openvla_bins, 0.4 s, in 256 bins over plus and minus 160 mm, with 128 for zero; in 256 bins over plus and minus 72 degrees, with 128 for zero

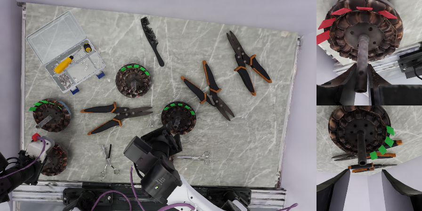R 47 88 672, 12 -34 93, -52 -83 -23, 50. L -426 221 691, -1 -10 100, 90 44 5, 15. Camera 804, 8 11 -99

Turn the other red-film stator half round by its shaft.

128 129 128 128 128 128 148 135 130 125 137 135 69 0
